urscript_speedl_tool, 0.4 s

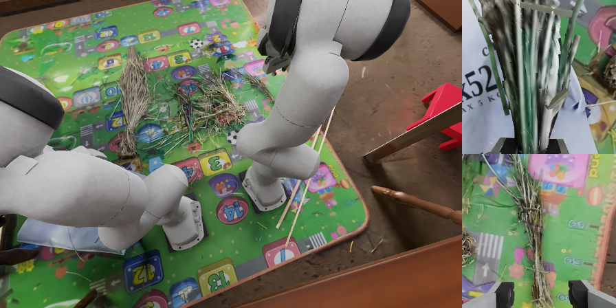R 235 671 705, -1 100 0, 86 1 51, 46. L -585 730 187, 2 100 -1, 63 0 78, 18. Camera 860, 0 93 37, 100 0 0

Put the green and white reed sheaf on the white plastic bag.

speedl(in_tool([0.000, 0.000, 0.000, 0.00, 0.00, 0.00]), a=5) # right
rq_move(104) # right
speedl(in_tool([-0.030, -0.115, 0.007, 0.00, -0.01, -0.21]), a=5) # left
rq_move(255) # left
